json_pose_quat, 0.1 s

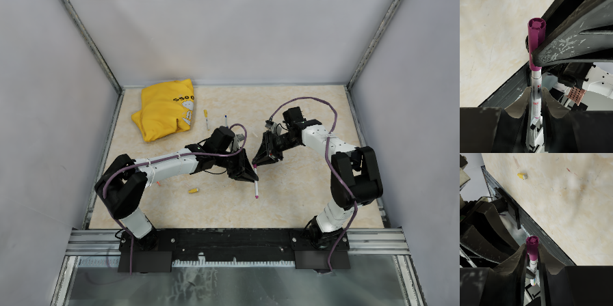R 255 -90 139, -3 82 -57, 0 -57 -82, 12. L 192 -79 139, 0 -81 -59, 2 -59 81, 9. Camera -164 -20 961, 48 3 -87, 0 -100 -3
{"right": {"position": [0.255, -0.090, 0.139], "rotation": [0.461, -0.887, -0.006, 0.013], "gripper": 0.012}, "left": {"position": [0.192, -0.079, 0.139], "rotation": [0.455, 0.890, 0.006, -0.005], "gripper": 0.009}}

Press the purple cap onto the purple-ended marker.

{"right": {"position": [0.224, -0.087, 0.141], "rotation": [0.460, -0.884, 0.012, 0.079], "gripper": 0.000}, "left": {"position": [0.222, -0.076, 0.145], "rotation": [0.458, 0.887, 0.029, 0.049], "gripper": 0.000}}
